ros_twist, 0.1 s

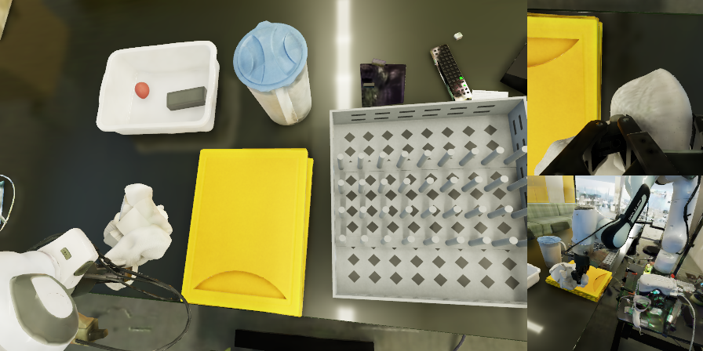R 419 281 236, 6 1 -100, -2 100 1, 41. Camera 453 -195 906, 25 24 -94, 6 -97 -24

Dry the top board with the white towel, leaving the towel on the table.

twist: {linear: {x: 0.083, y: 0.266, z: -0.064}, angular: {x: -0.03, y: 0.02, z: -0.03}}
gripper: {position: 0.002}
